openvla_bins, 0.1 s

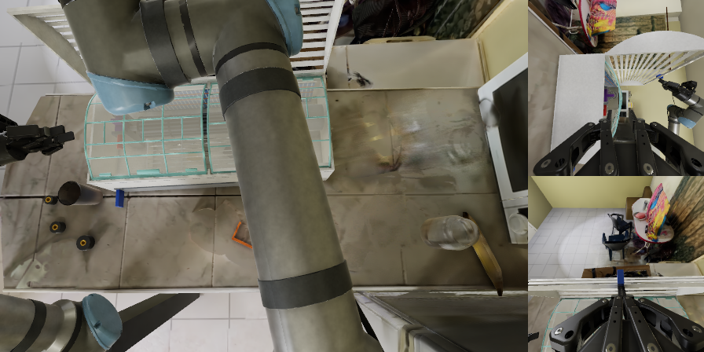R -164 -314 515, 2 -39 92, 100 -5 -4, 0. L -500 -107 739, 95 -28 11, 4 -24 -97, 36. Camera 852, -5 -21 -98

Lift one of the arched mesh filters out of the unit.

128 119 130 125 128 128 0 128 128 128 128 128 128 105
